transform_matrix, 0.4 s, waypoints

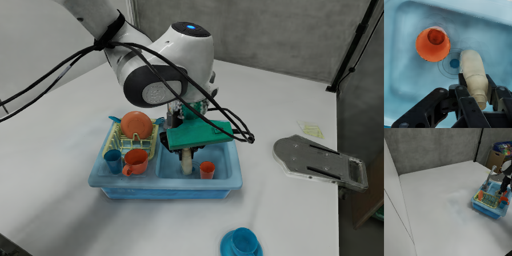R 604 -168 106, 7 6 -100, -60 80 1, 28. Camera 211 -355 566, 70 31 -64, 42 -91 2
matrix: -0.794 -0.604 0.068 0.604 -0.601 0.797 0.058 -0.168 -0.089 0.005 -0.996 0.106; gripper: 0.028

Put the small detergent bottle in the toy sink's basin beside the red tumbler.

matrix: -0.791 -0.605 0.093 0.613 -0.601 0.797 0.067 -0.164 -0.115 -0.002 -0.993 0.099; gripper: 0.000
